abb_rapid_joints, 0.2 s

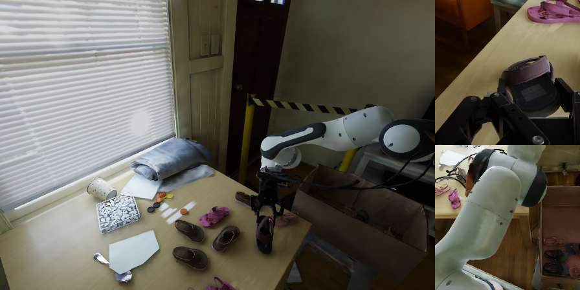R joints -5 77 20 -61 21 94 40, 542 243 74, -63 58 -51, 68 74 0, 59. Camera 176 702 754, 73 -45 -52, -51 -86 3
MoveAbsJ [-5.3,76.8,19.7,-61.3,21.5,94.4,40.2], vmax, fine, tool0;
g_MoveTo 59.2;

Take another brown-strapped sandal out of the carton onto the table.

MoveAbsJ [-3.2,77.8,18.0,-62.9,19.7,100.4,39.0], vmax, fine, tool0;
g_MoveTo 19.0;
